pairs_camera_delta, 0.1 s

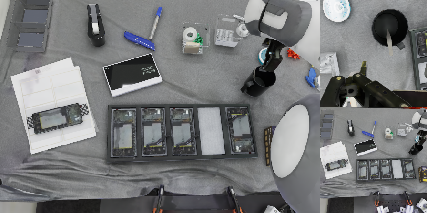R 318 -149 820, -3 36 93, -22 91 -35, 88. Camera 899, 7 -35 -93

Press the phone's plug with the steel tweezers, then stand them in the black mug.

position x=+2 y=-1 z=-4 rotation rx=-0.3 ry=+0.4 rz=+0.1 grip=+1
